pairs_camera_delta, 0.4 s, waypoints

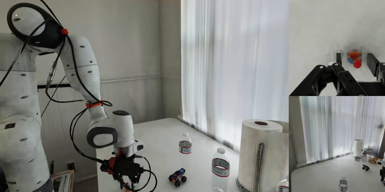R -74 402 624, 6 98 18, -97 1 23, 48. Camera 523, -6 -98 -19

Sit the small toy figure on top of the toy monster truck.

position x=-1 y=+0 z=-2 rotation rx=+0.0 ry=+0.0 rz=+0.3 grip=-1
